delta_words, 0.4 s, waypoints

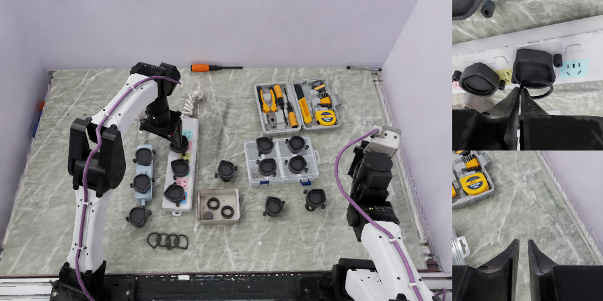R 370 812 470, 36 29 89, 93 -7 -36, 11. L -132 897 561, 0 100 -5, 29 5 95, 3. Camera 976, 1 86 51, 100 -1 0

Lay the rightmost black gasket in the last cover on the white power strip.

R right 0 tipaway 0 close 1 L left 2 down 10 near 1 tipnear 2 ccw 1 close 3
